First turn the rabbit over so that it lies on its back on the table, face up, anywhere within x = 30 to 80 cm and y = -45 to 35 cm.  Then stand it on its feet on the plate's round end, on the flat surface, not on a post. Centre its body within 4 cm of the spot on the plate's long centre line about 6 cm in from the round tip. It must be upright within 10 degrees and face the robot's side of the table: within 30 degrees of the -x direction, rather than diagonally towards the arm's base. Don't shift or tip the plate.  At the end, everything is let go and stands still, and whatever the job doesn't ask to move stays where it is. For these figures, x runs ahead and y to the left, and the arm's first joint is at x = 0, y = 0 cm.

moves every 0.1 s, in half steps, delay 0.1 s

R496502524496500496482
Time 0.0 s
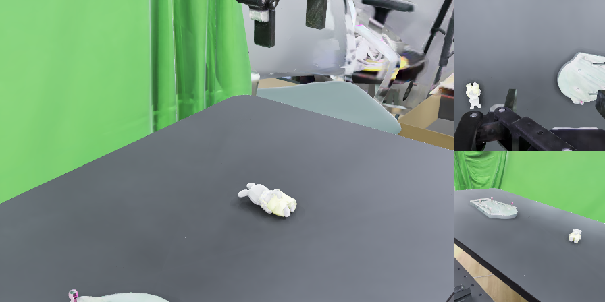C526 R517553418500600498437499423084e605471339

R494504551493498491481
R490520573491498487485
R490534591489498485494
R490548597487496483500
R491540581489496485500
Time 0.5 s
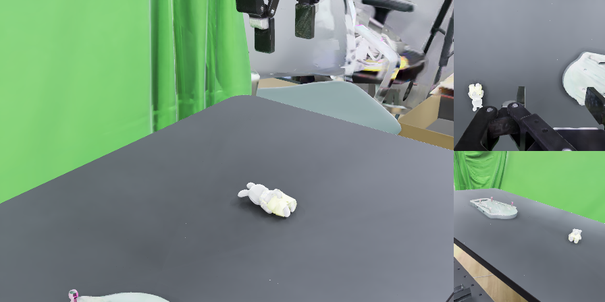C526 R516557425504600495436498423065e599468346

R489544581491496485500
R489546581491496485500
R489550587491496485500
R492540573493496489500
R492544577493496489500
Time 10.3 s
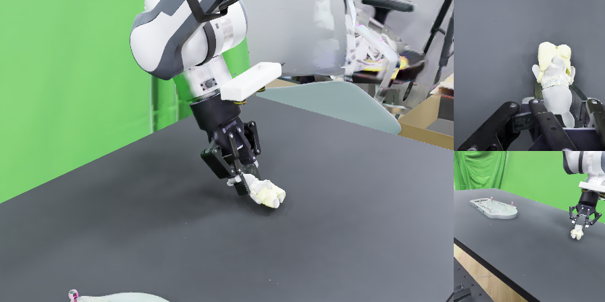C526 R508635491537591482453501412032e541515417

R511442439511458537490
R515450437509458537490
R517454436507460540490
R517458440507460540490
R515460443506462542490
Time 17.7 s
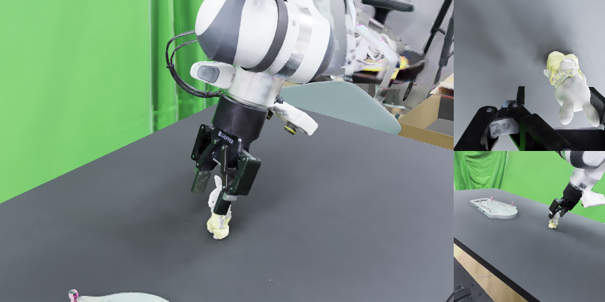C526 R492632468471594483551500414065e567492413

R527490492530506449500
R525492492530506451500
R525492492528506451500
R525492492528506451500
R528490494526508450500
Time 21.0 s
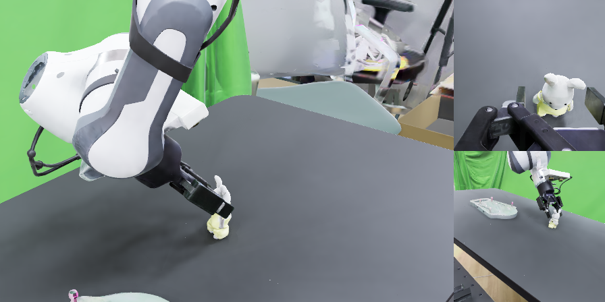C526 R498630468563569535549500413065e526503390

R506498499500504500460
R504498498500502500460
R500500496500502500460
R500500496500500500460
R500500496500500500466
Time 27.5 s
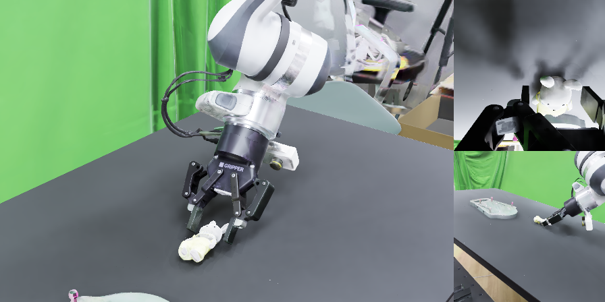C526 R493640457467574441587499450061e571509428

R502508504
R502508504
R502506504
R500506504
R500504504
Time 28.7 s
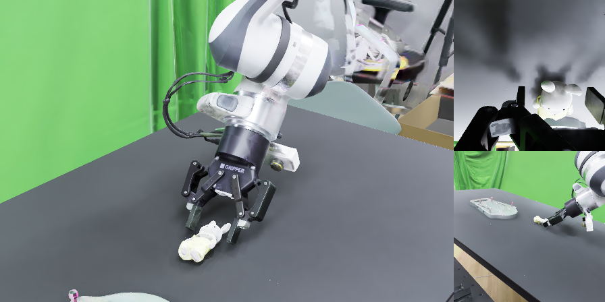C526 R493641458466574442586500450065e571510428

R500500498502500498460
R500500498502500498460
R502500498500500498460
R504500498500500498460
R504500498500500498466
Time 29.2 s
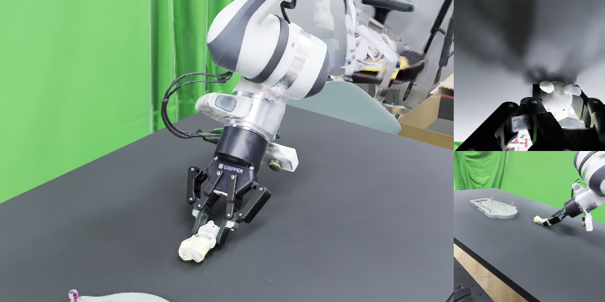C526 R493641458466574442587500450032e570510428

R504500498500500498469
R504500498500500498469
R504500498500500498469
R504500498
R504500498
R504500498
R504500498
R501476488509498493490
R496452480519494488490
R491438467533490481490
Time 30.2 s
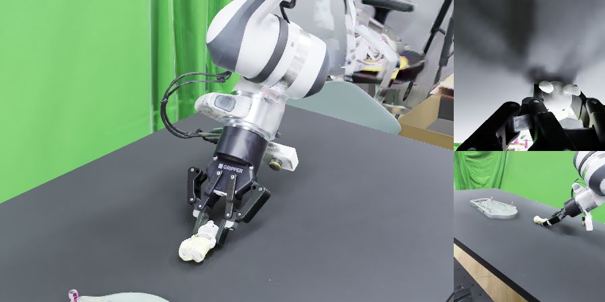C526 R493640457468576444587500450032e569507425

R486428455542488478490
R485430445548484476490
R489436441550482478490
R495444442550482478490
R499452446548482480490
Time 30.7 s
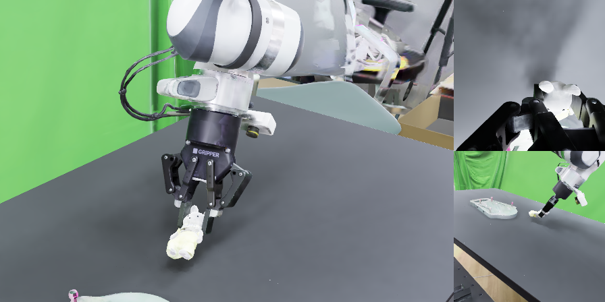C526 R487630450485593466592500460032e562492412

R500458448549480484490
R498460450547478486490
R496464450547476488490
R494464450545474490490
R492466451545472492490
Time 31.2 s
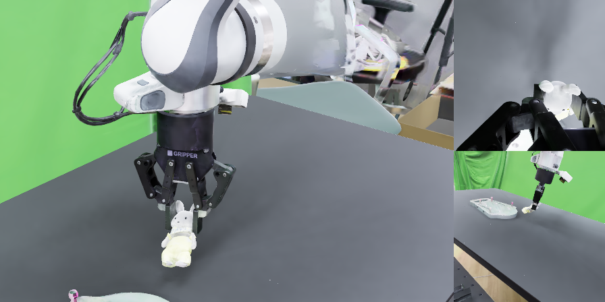C526 R485625441499600495597500476032e557481395

R490466451544470494490
R490470453542470498490
R488470453540468501490
R488474453540466503490
R486474453539466505490
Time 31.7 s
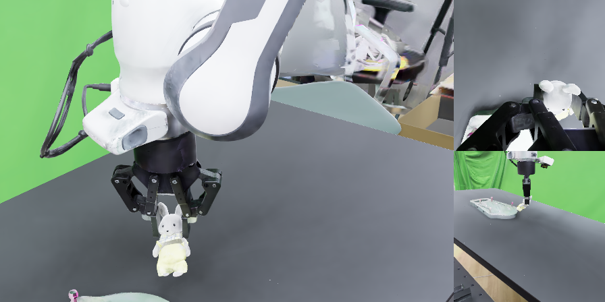C526 R482621432500597523600500498032e556476383

R484476453537464507490
R482478453535462509490
R482480455531462509490
R480482456529462512490
R480484458527460514490
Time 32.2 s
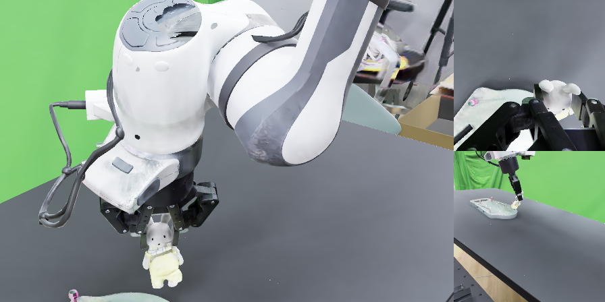C526 R478618423487589544597501525032e556474376

R478484458527458514490
R478488458525458516490
R476490458523458516490
R475492462521458516490
R475494468521462516490
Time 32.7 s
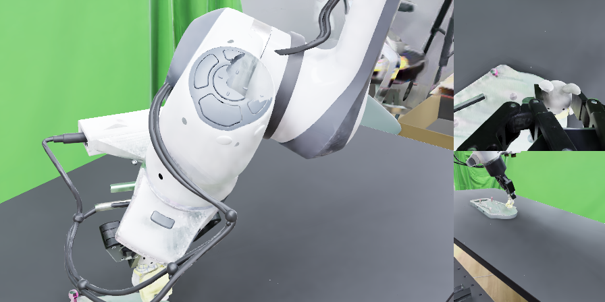C526 R476618414466579550585503553032e556474373

R476494476517470515490
R478498482513478513490
R479502486511486511490
R481506490509488509490
R481512490507490507490
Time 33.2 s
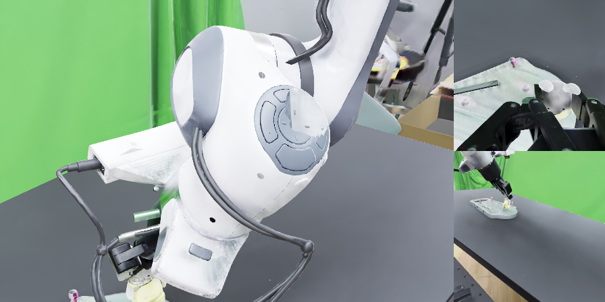C526 R474619411454573550576503565032e555474372

R481516490505490508490
R479518492505492508490
R481514494502494506490
R482508496502498506490
R482504498
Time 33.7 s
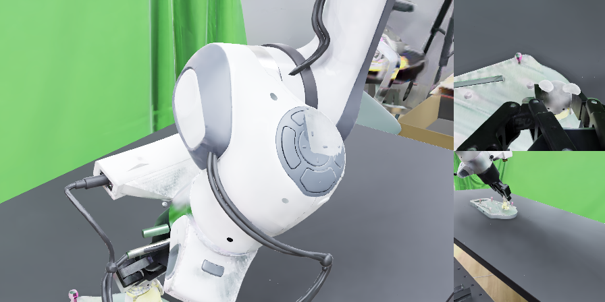C526 R474621409450571549572503570032e554474372

R482500498
R482500498
R484500497
R486502499
R490504503
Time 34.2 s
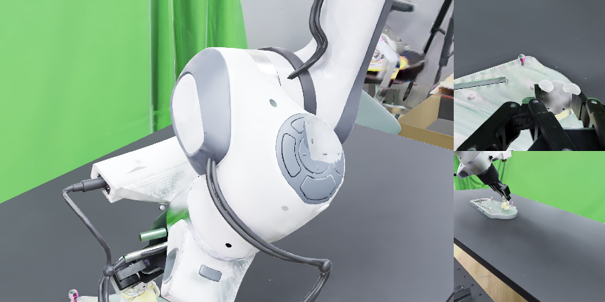C526 R472621408448570549572504570032e553475372

R495504506
R497502508
R497500506
R498500502
hold
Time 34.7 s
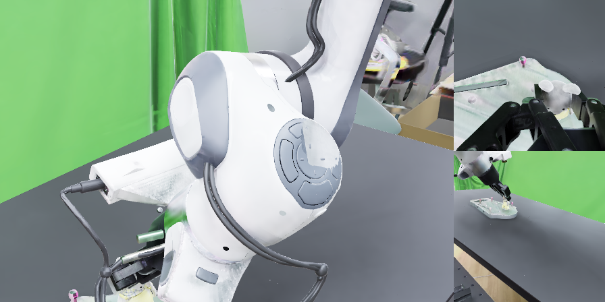C526 R472621409448569550572504569032e552475373

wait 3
R500508500
R500516500
R500514500500500498521
R500512500500500500521
R498506502500500500521
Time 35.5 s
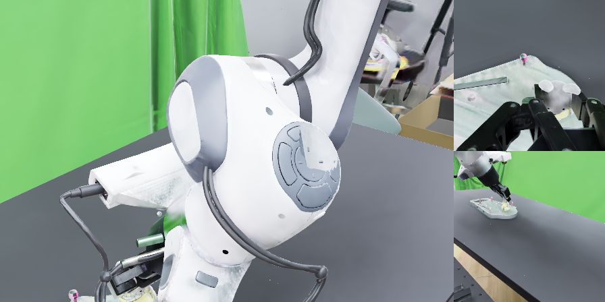C526 R472623409448570549572504570039e551476373

R498502502500500502514
R500500502500500502505
hold
hold
hold
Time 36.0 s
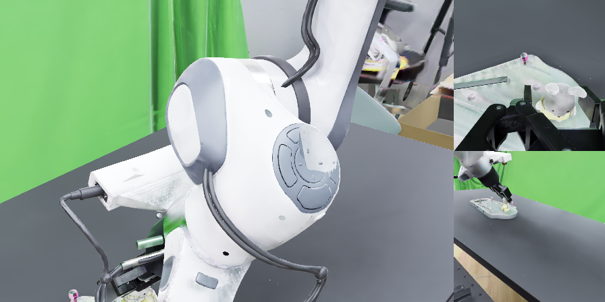C526 R471623409448570549571505570053e551476374

hold
hold
hold
hold
R511482491500500500513
R521466482500500500513
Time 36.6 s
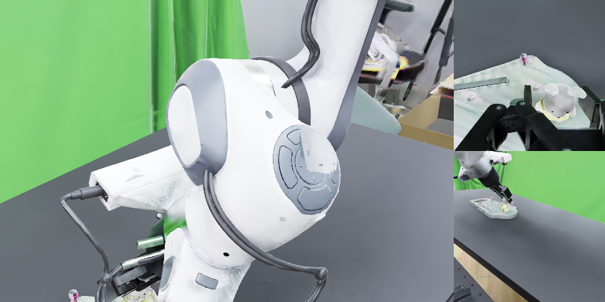C526 R471623409448570549571505570055e552475373

R534438469500500500510
R547412460
R556390453
R560376449
R549400460
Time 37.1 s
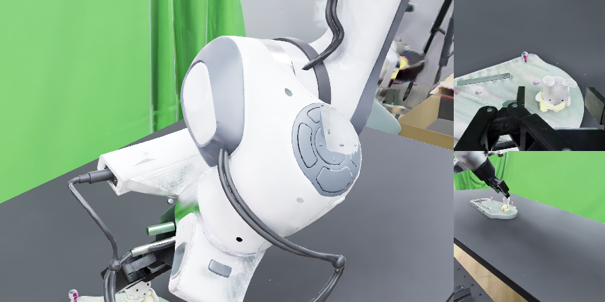C526 R475616405448570549572505569065e559472368

R536428471
R524458480
R517480485
R511490485
R507492485
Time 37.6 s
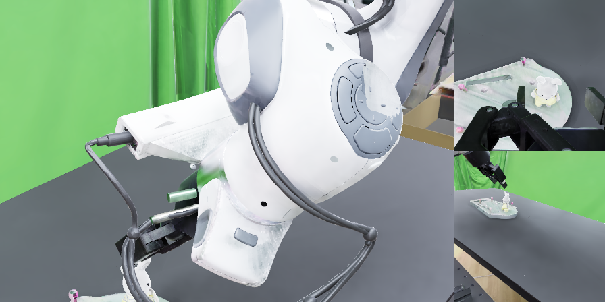C526 R480606402447569550572505569065e572468361

R505490488
R503490492
R502492496
R502494500
hold
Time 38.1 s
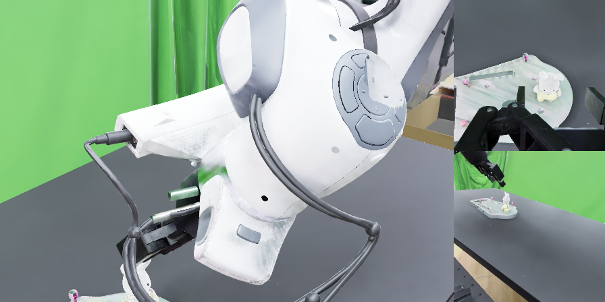C526 R480605400447570549571505570065e573467360

hold
hold
hold
hold
hold
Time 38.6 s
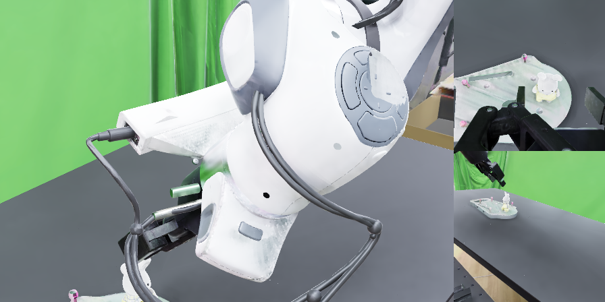C526 R481604401447570549571505570065e574467360

hold
hold
hold
hold
hold
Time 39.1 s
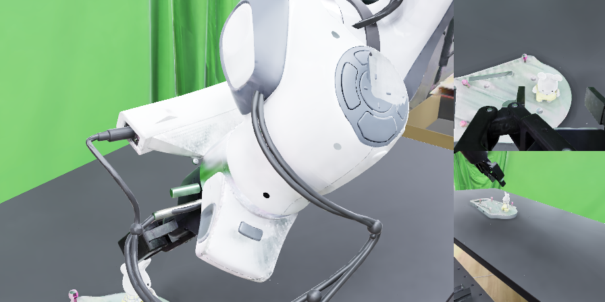C526 R481604401447570549571505570065e574467360

hold
hold
hold
hold
hold
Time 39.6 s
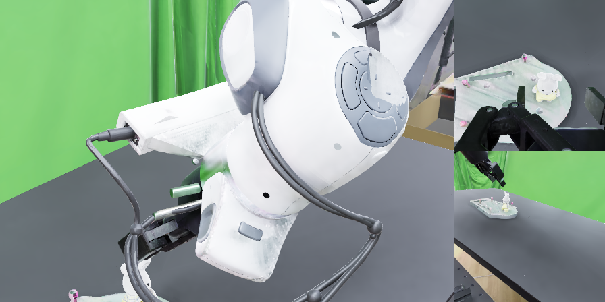C526 R481604401448570549571505570065e574467360

done
